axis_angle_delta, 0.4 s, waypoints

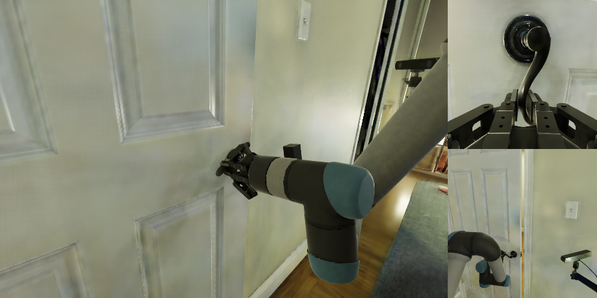R 728 142 143, 96 -18 -20, -21 -2 -98, 11. Camera 407 526 357, 62 -71 -32, -75 -66 1

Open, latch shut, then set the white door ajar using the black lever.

position: 2.4 -0.3 -0.2; rotation: 0.04 -0.01 1.00 2.1; gripper: 0.0
